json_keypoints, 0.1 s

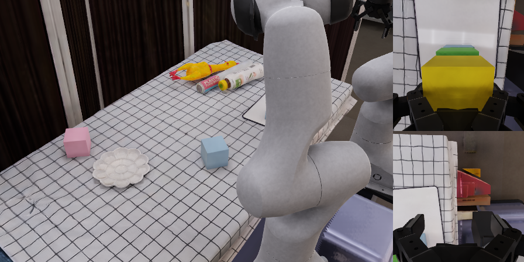R 170 -546 307, 0 0 -100, -100 -2 0, 85. L 341 -298 203, -1 -1 -100, -100 -9 1, 64. Camera -173 759 840, 51 -60 -62, -76 -65 0
{"right": {"points": [169.5, -546.2, 427.4, 222.1, -544.6, 307.4, 117.2, -546.9, 307.3]}, "left": {"points": [341.9, -296.7, 323.3, 298.8, -301.7, 203.7, 382.6, -294.1, 202.8]}}

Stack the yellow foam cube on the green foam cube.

{"left": {"points": [342.2, -302.8, 317.8, 319.3, -306.0, 197.9, 363.9, -301.8, 197.7]}}
